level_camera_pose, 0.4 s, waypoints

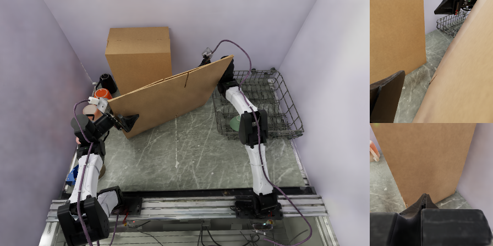R 29 721 783, -91 1 42, 42 2 91, 0. L -230 671 505, 64 -6 76, 76 0 -64, 85. Camera 956, 0 83 55, 100 0 0
R507680446409501542542502591000 L443668376564494576576500436085

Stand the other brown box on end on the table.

R507681446410501543543502590000 L443668376567494574574503433074
